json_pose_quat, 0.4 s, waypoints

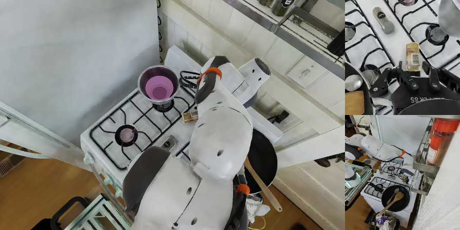R 587 194 41, -40 25 -88, 55 83 -1, 62. Camera 258 48 879, 28 25 -93, 70 -72 1
{"arm": {"position": [0.587, 0.194, 0.041], "rotation": [0.237, -0.281, -0.928, -0.064], "gripper": 0.062}}

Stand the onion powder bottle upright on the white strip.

{"arm": {"position": [0.596, 0.193, 0.022], "rotation": [0.224, -0.282, -0.930, -0.069], "gripper": 0.061}}
